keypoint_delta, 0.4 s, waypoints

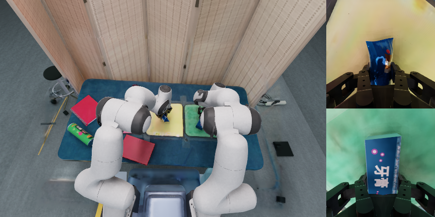R 336 1095 629, -11 98 -18, 86 0 -50, 46. L 30 1096 647, -1 100 0, 86 0 51, 33. Camera 1123, 2 84 55, 100 -2 0

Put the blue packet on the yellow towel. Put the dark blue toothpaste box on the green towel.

R498503499534501481466500521 L499503500505499502497499497
